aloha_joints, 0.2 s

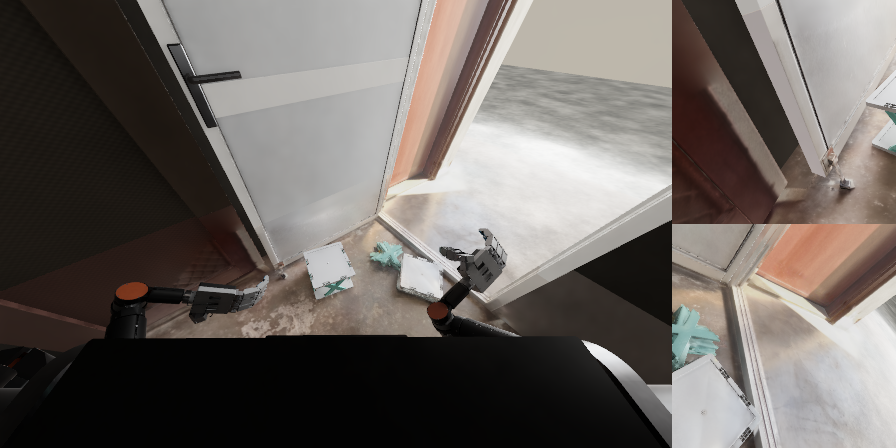R joints 114 -88 22 35 -66 -105 -13, 562 -492 510, 70 14 -70, -14 99 5, 141, tips -102 -34 149, -164 -201 127, -135 -219 125, -105 -237 123. L joints -80 -74 -124 85 -70 -108 -2, 457 440 403, 88 27 -38, 26 -96 -7, 144, tips -104 35 147, -157 205 127, -127 221 126, -95 234 127. Torso joints 210. Base. Camera 130 -2 1156, 66 0 -75, 0 -100 -1
[-1.393, -1.300, -2.163, 1.487, -1.225, -1.890, -0.040, 1.00, -0.104, 0.035, 0.147, -0.157, 0.205, 0.127, -0.127, 0.221, 0.126, -0.095, 0.234, 0.127, 1.988, -1.532, 0.392, 0.605, -1.150, -1.836, -0.220, 1.00, -0.102, -0.034, 0.149, -0.164, -0.201, 0.127, -0.135, -0.219, 0.125, -0.105, -0.237, 0.123, 0.210, 0.000, 0.000, 0.000]

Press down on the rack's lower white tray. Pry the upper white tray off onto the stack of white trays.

[-1.393, -1.300, -2.163, 1.487, -1.225, -1.890, -0.040, 1.00, -0.104, 0.035, 0.147, -0.157, 0.205, 0.127, -0.127, 0.221, 0.126, -0.095, 0.235, 0.127, 1.988, -1.532, 0.392, 0.605, -1.150, -1.836, -0.220, 1.00, -0.102, -0.034, 0.149, -0.164, -0.201, 0.127, -0.135, -0.219, 0.125, -0.105, -0.237, 0.123, 0.210, 0.008, 0.005, 0.002]
